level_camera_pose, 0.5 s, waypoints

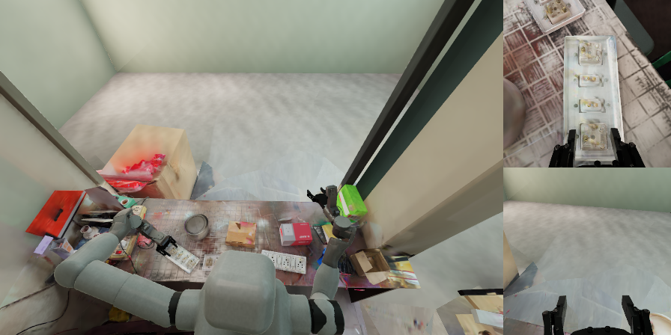R 342 920 607, -20 28 94, 98 1 21, 70. L -426 1069 341, 49 83 -28, -50 0 -87, 43. Camera 1102, -1 76 65, 100 1 0
R586730402480528594598501521070 L394767335549583472450500413043

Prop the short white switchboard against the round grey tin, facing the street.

L393770335549583472450500413043
